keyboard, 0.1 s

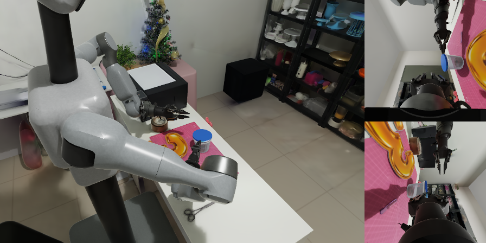R 87 824 830, 29 10 95, 3 -99 10, 7. L 25 738 939, 98 0 -21, 0 100 0, 23. Camera 926, 0 64 77, 100 0 0

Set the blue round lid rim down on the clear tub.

R> s1 x7
